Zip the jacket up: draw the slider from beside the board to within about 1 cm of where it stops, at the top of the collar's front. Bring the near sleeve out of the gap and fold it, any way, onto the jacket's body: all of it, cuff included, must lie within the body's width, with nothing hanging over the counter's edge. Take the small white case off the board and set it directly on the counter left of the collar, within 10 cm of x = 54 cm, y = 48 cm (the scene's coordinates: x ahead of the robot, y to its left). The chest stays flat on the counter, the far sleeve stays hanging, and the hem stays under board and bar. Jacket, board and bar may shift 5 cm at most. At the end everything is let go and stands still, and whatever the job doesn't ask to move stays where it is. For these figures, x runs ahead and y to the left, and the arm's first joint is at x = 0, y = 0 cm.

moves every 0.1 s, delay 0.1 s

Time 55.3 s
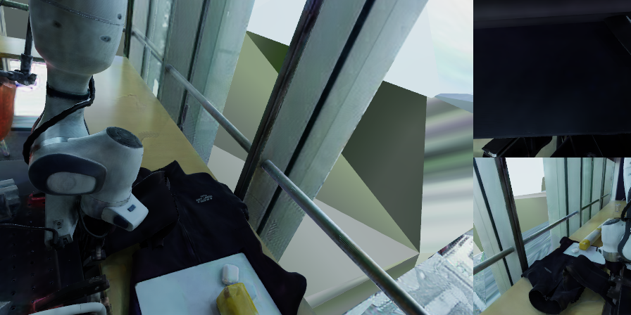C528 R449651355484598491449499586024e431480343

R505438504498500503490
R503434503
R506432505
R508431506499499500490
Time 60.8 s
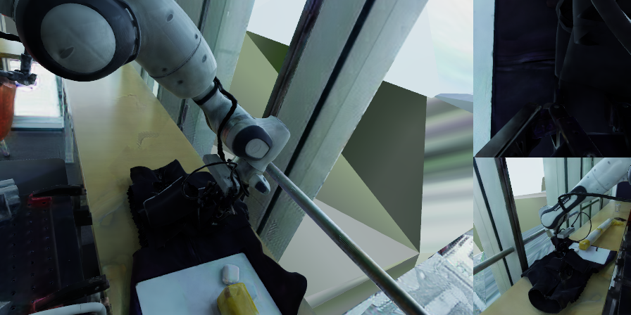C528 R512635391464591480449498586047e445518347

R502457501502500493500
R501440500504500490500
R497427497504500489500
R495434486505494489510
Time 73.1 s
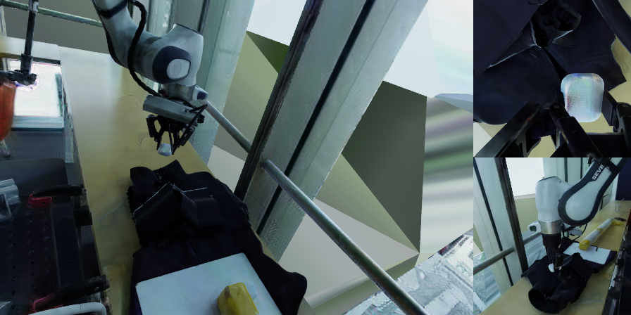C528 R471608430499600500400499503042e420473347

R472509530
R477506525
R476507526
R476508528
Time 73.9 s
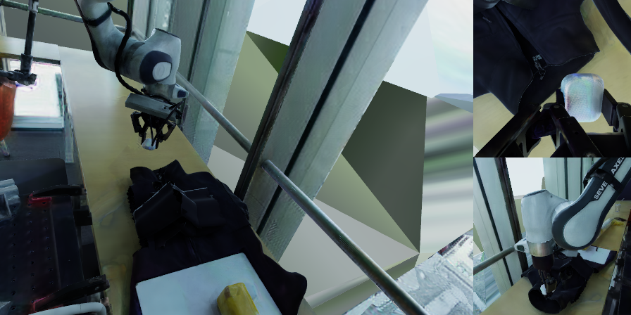C528 R456616446499600500400499503042e417481357

R474509531
R479506525
R477508526
R477508527
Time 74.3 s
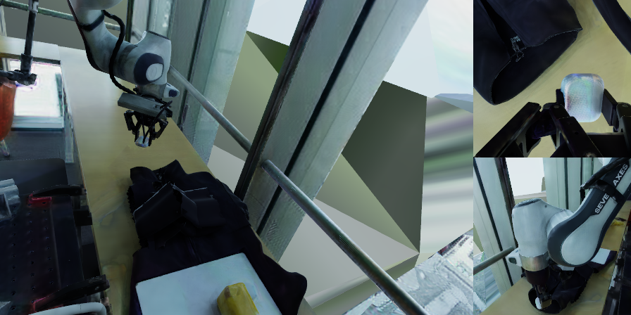C528 R448620454499600501400499503042e415486362

R474509530
R480506524
R479509524
R479511524497501500490
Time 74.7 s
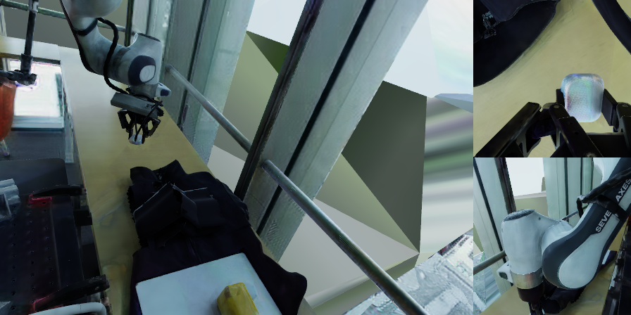C528 R440625462499600502400499503042e412492367

R480512523497501500490
R482520522497501500490
R485527519497500500490
R491523513497500500490
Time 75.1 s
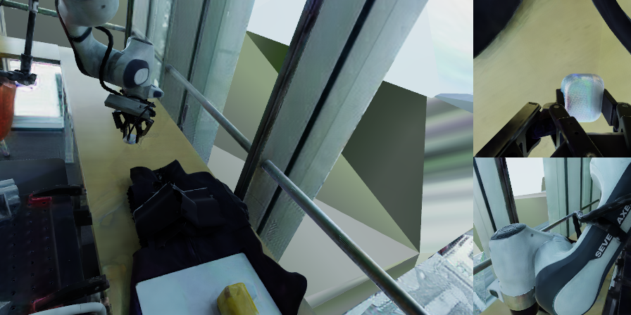C528 R433631469499600502400499504042e410499371

R497525509497500500490
R500522506497500499490
R502518505
R502515504
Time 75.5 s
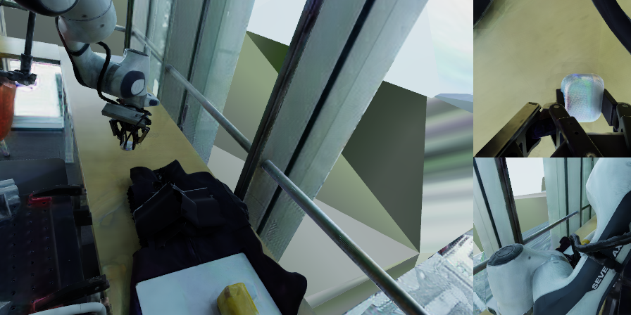C528 R431641472499600501400499503042e408508375

R502511504
R502508503
R502505503
R502501502
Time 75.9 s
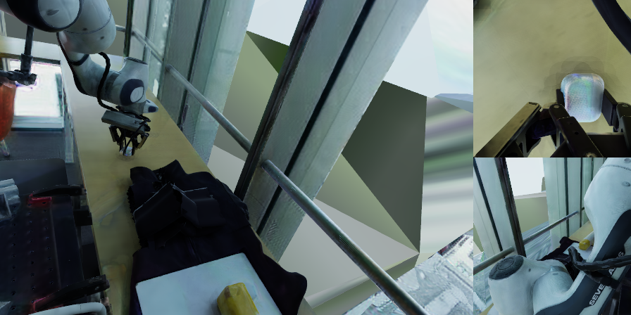C528 R431647472499600501400499503042e408514376

R502500502
R502500502
R501500502
R501501500
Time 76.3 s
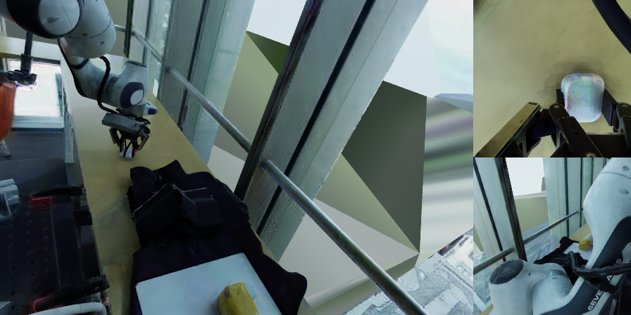C528 R431649473499600501400499503042e408516376

hold
R500501498
R500501497
R500501497
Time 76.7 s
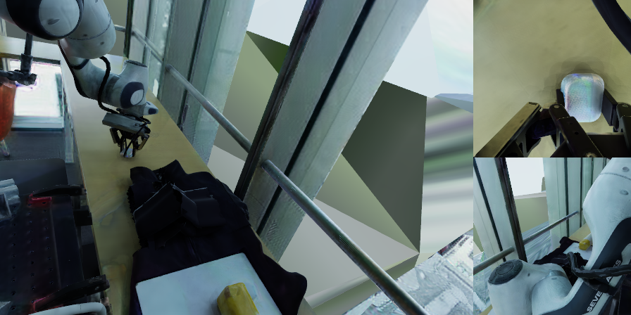C528 R431649474500600502400500503042e408517376

R500501497
R500501497
R500501497
R500501497
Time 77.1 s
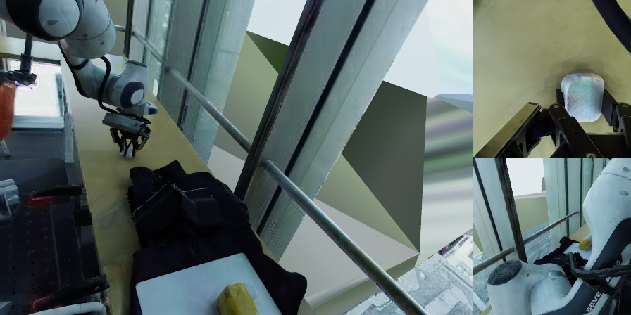C528 R431649474500600501400500503042e408517377

R500500498498501501526
R500500499498501501526
R500499499498501501526
R500497500498500501518
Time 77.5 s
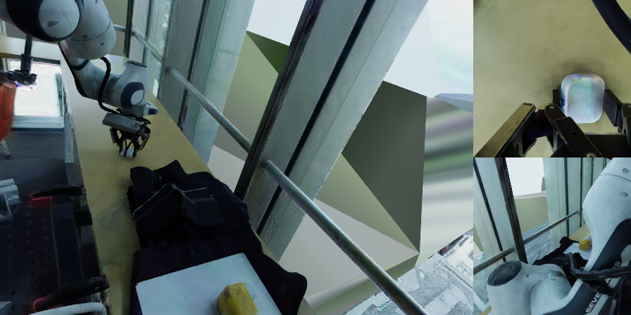C528 R431650474500600501400500504054e408518377

R500479501498500500509
R500462501
R499444498
R498429492
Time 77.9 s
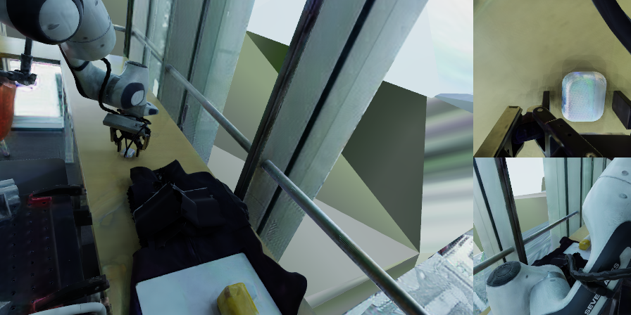C528 R432648475500600502400500504068e408517376

R495417483497500501500
R493433479497500502500
R490431472496501502500
R490451472496501503500
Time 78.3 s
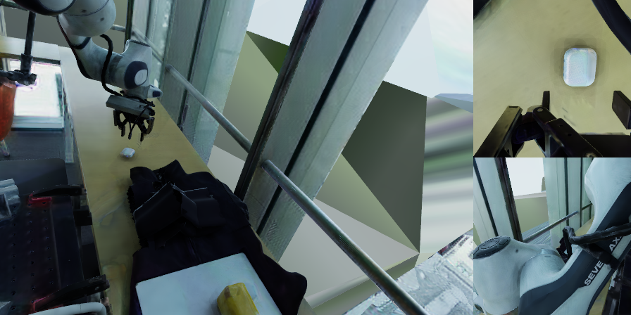C528 R433632477502600503400502503068e407507375

R490465474496501503500
R491477477497500503500
R491484480497500504500
R492487483498500503500
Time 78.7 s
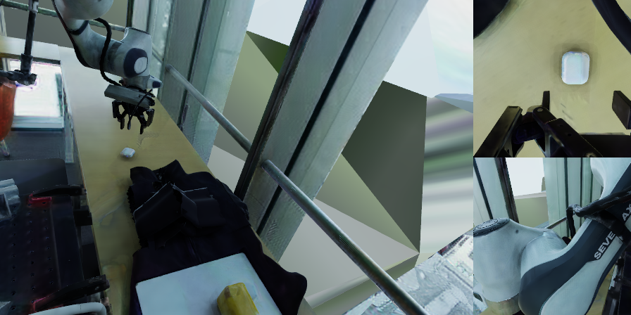C528 R432624475502600501400502504068e407499373

R493486485498500503500
R494486487498500503500
R494488490
R495493492
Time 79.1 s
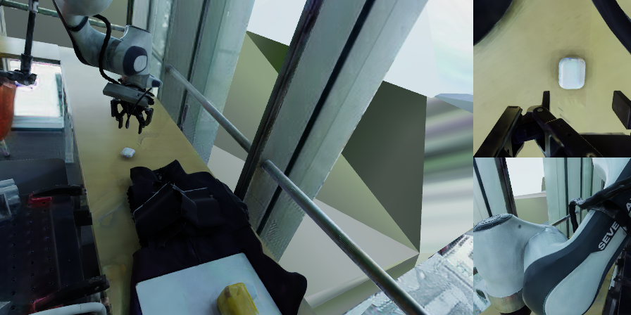C528 R431622472500600500400500504068e407496371

R497498495
R498502498
R500504501
R501504502
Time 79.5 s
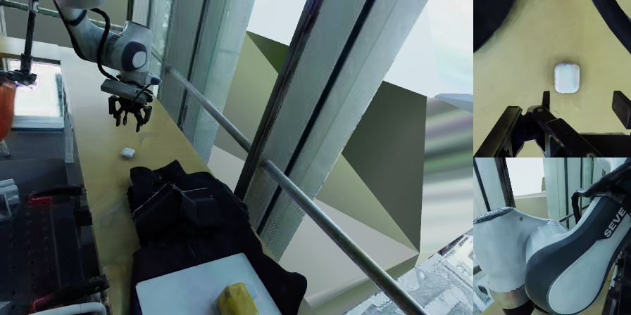C528 R430620470499600499400499505068e407493370

R502502504
R502502504
R502502504
R502502504
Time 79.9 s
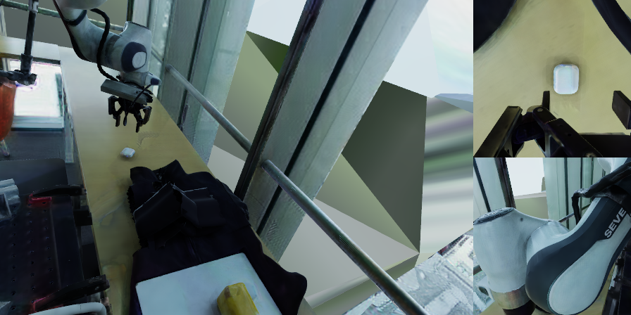C528 R430620470499600499400499504068e407493370

R502502504
R502502504
R502502504
R502503503
R501502502
R501502501
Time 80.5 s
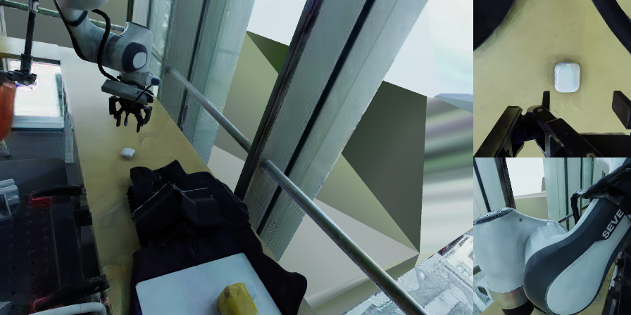C528 R430621470499600499400499504068e407494370

hold
hold
hold
hold
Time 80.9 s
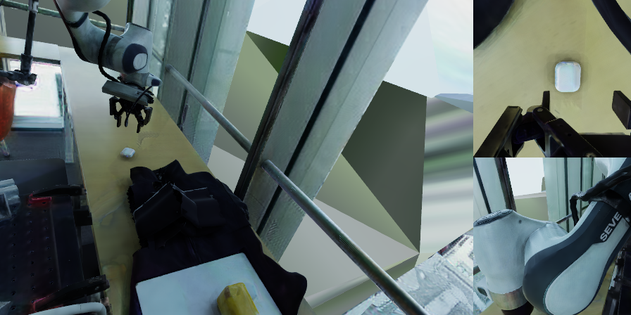C528 R430621471499600499400499504068e407495371

hold
hold
hold
hold
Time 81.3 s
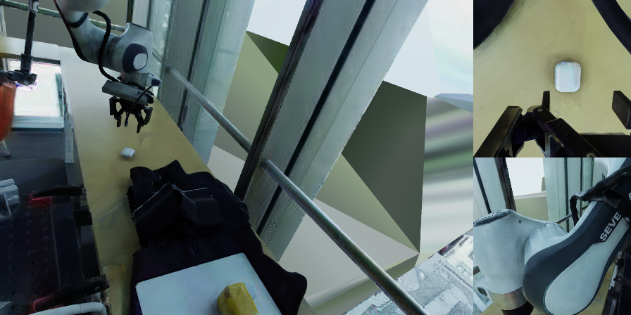C528 R430621471499600499400499504068e407495371

hold
hold
hold
hold
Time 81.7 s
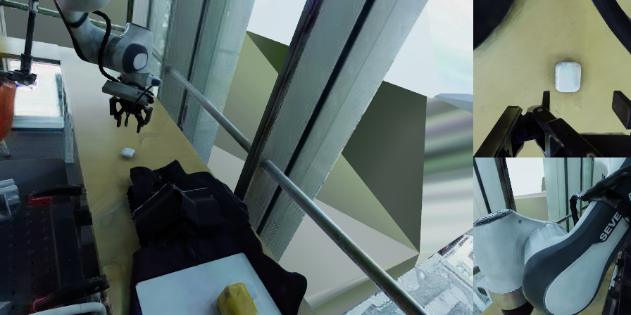C528 R431621471499600499400499504068e407495371

hold
hold
hold
hold
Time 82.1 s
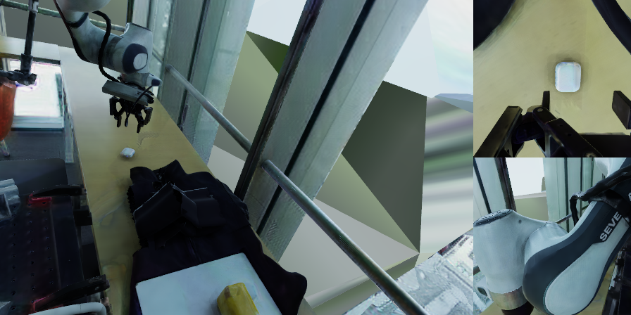C528 R431621471499600499400499504068e407495371

done
